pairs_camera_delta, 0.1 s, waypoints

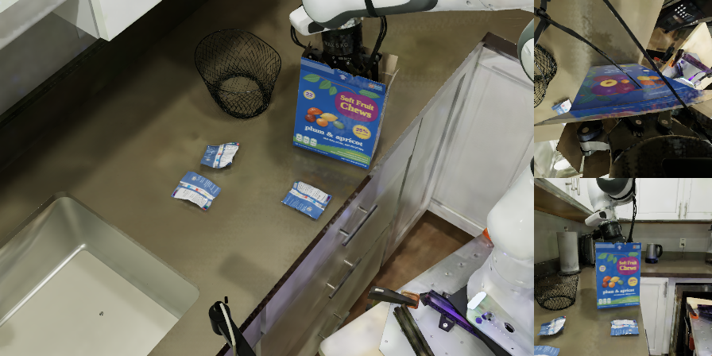R 157 -153 1397, 15 78 61, 90 15 -41, 71. Camera 1202, 0 -58 -81

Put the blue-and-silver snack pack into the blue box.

position x=+8 y=-47 z=-61 rotation rx=-0.1 ry=+0.2 rz=-0.8 grip=-1
